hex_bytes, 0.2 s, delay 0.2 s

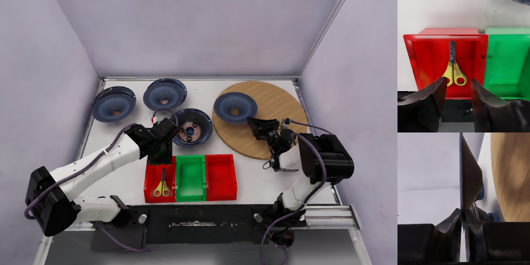R 230 725 496, -36 10 93, 5 100 -8, 2. L -135 726 300, 0 94 33, 100 -1 3, 31. Camera 856, 0 86 51, 100 0 0

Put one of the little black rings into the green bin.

800805800800800800FFB8DB8B48837FA85B8367C4
